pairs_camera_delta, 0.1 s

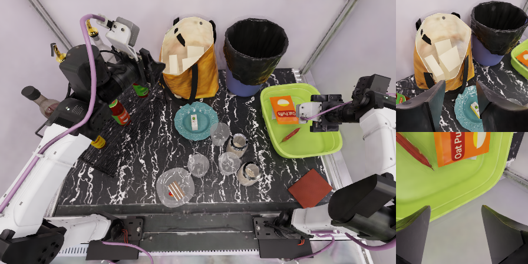R 443 -67 670, -16 -8 98, -3 -100 -8, 69. L -120 -196 511, 51 -73 45, 86 45 -25, 45. Camera 780, -2 -43 -90

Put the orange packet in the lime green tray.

done
